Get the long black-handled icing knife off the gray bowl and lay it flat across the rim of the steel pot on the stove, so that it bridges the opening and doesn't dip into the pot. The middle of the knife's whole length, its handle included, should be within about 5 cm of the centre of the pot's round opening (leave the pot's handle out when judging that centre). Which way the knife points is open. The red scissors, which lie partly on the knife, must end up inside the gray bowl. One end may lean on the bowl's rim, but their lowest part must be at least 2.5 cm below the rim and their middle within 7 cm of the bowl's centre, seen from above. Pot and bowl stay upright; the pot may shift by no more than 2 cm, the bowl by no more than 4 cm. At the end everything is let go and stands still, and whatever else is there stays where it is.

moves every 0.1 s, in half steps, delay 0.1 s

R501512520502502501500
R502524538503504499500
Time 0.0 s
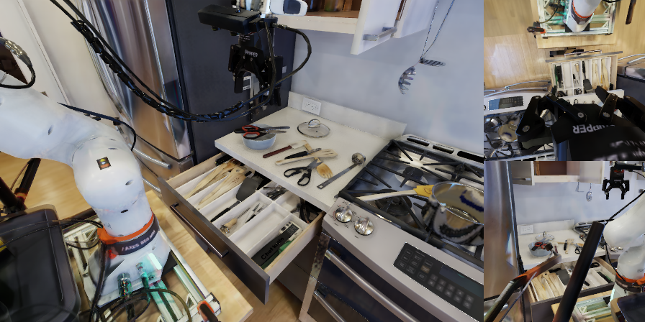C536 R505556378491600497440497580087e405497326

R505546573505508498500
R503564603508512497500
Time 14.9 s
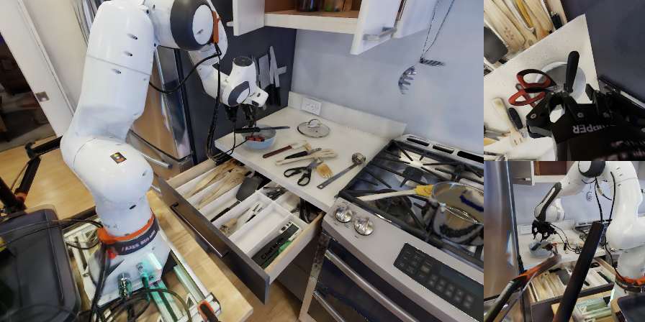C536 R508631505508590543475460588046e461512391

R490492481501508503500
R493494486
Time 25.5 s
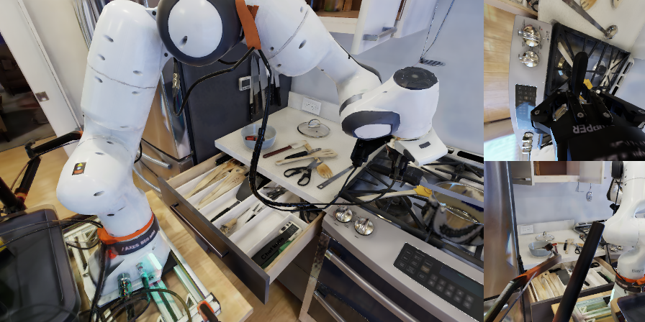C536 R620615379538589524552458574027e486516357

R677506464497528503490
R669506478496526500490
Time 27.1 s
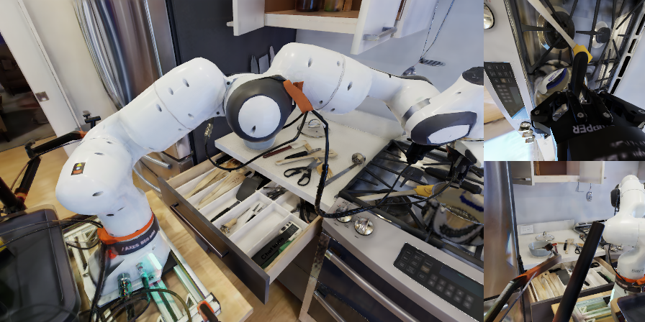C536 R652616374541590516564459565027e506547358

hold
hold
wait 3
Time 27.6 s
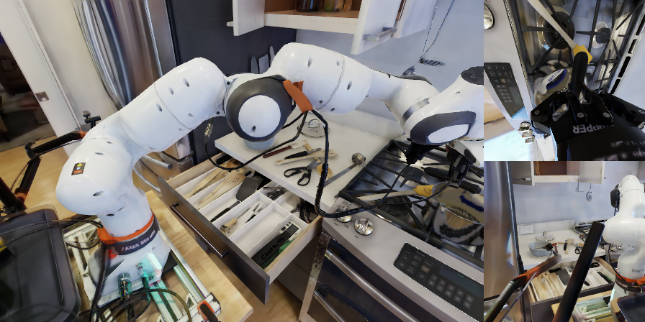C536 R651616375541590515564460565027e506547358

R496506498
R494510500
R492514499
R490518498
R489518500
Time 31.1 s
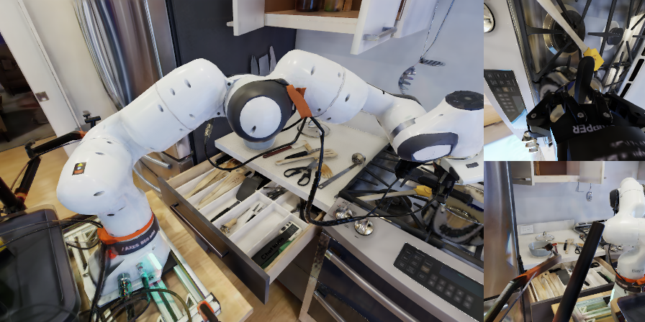C536 R649629374540590515565461565045e506548359

R494472500
R487458495
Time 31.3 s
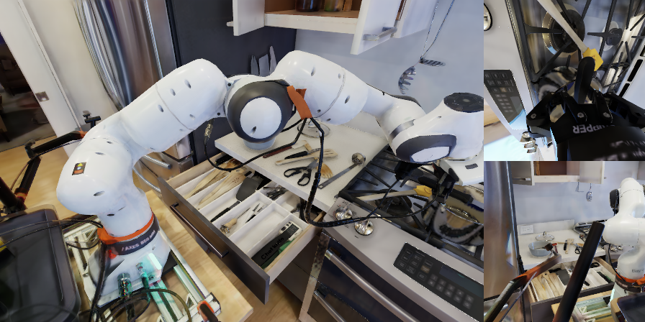C536 R649629375541590515564460565045e506548359

R476436490
R464418488
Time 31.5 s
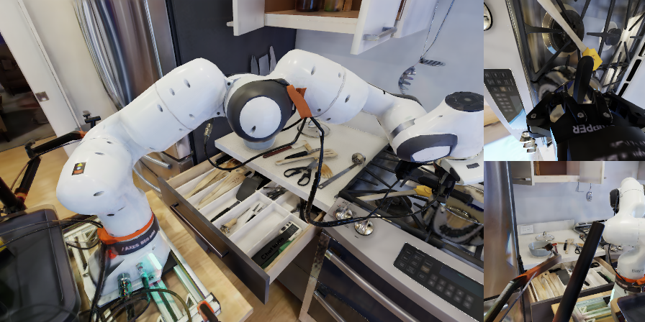C536 R649626374541590516564459565045e505546359

R456408486
R450404484
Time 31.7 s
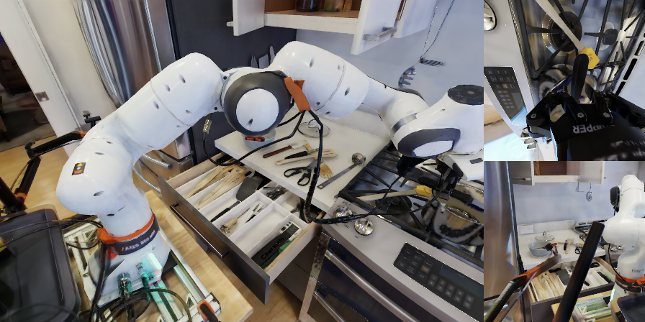C536 R648621373542589516564459565045e504542359

R450420486
R451436489
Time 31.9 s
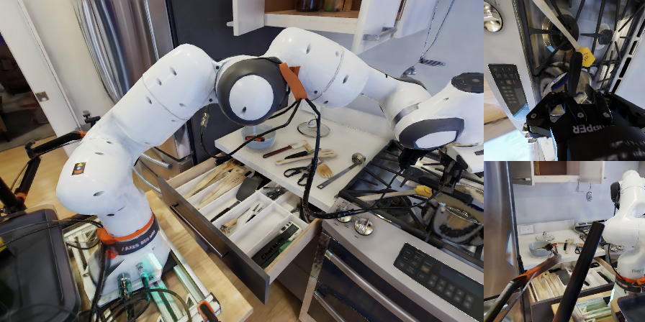C536 R646616372542589516563458565045e502538358

R459460494
R468478498
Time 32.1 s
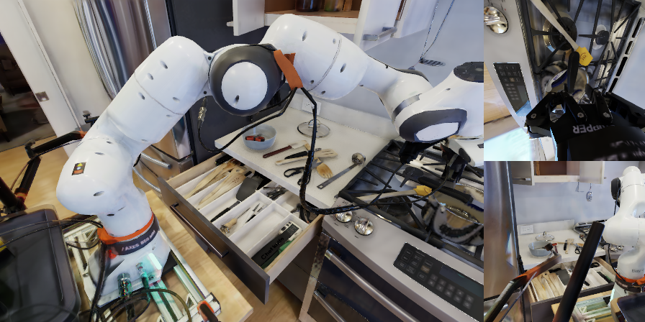C536 R644610371543589517563458565045e499533358

R476490501
R480494501
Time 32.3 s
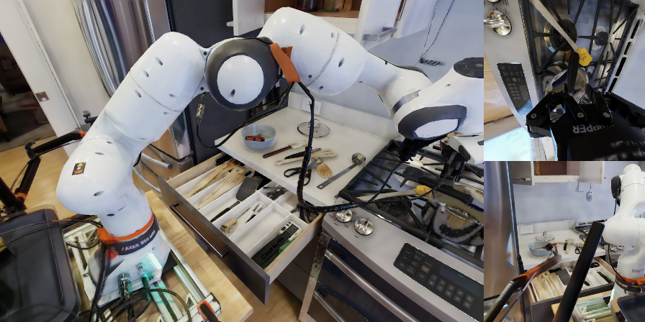C536 R643610371542589517564458565045e499532358

R483492500
R486490498
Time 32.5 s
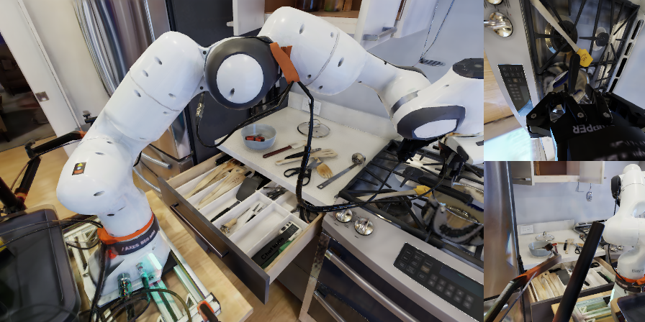C536 R642611372542589517564458565045e498531358

R488488497
R491490496
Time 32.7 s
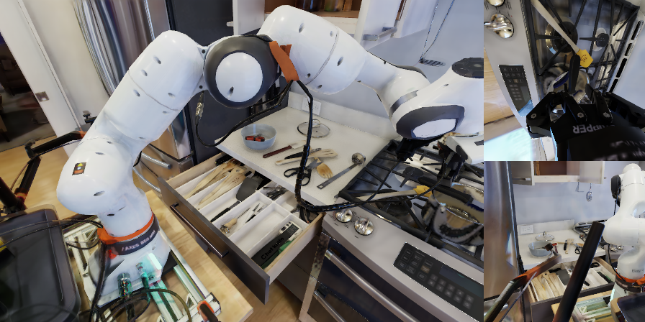C536 R642610372541589517564458565045e498530358

R493494495
R498500495
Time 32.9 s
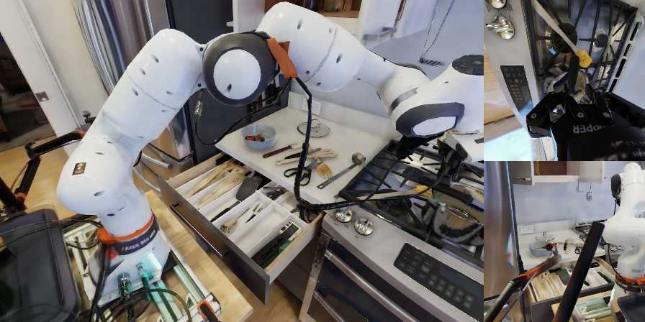C536 R641609372541590517564458565045e497530358

R500502496
R502504496
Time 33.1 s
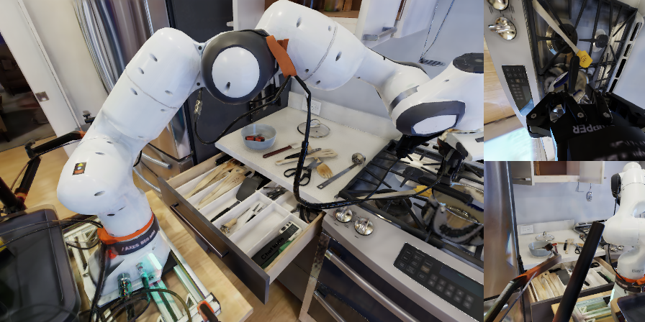C536 R641609372541590517564459565045e497529358

R503504499
R504502500
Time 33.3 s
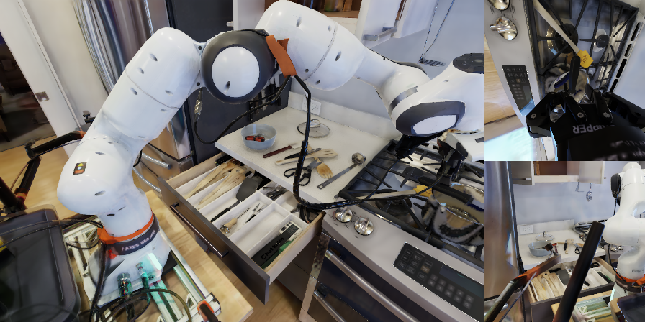C536 R640609371541590517564459565045e497529358

R504502500
R504502500
R504502500
R504502500
R504502500
R504502500
R504502500
R504502500
R504502500
R504500500
R504500500
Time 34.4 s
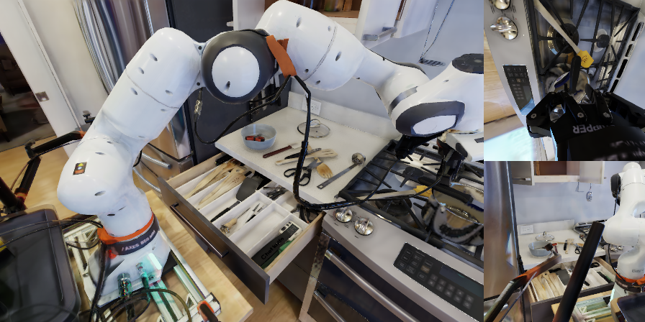C536 R640609371540590516564459565045e497529358

R504498500
R504498500
R504498502
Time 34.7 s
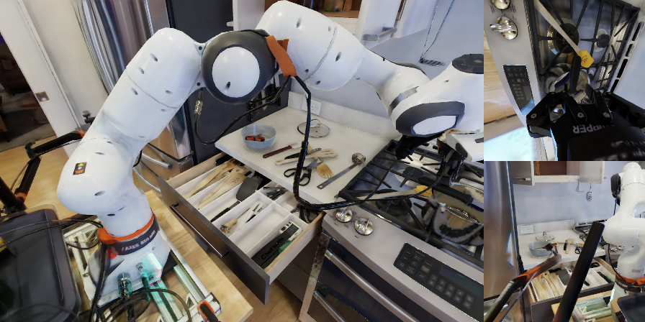C536 R641609371541590516564459565045e497529358

hold
hold
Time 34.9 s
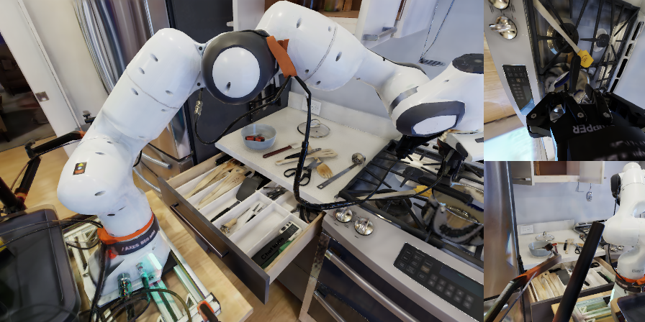C536 R641609371541590516564459565045e497530358

hold
hold
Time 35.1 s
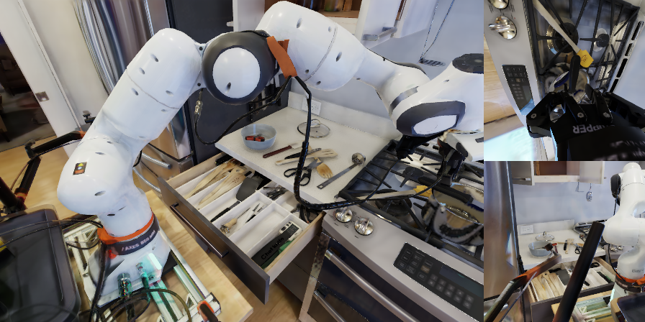C536 R641609371541590516564459565045e497530358

hold
hold
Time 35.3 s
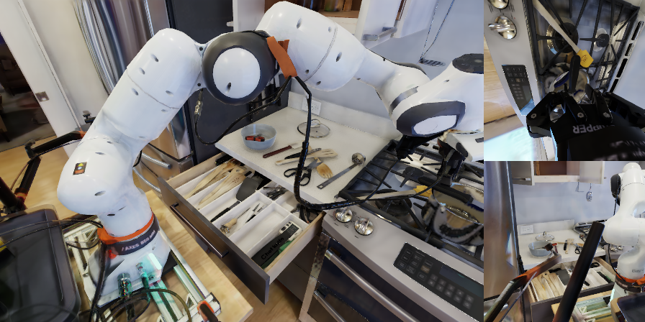C536 R641609371541590516564459565045e497530358

hold
hold
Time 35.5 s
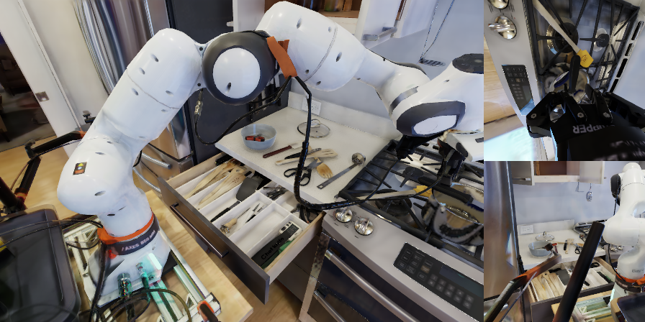C536 R641609371541590516564459565045e497530358

hold
hold
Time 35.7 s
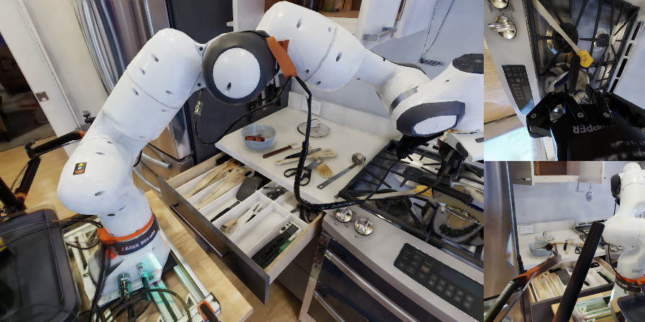C536 R641609371541590516564459565045e497530358

done
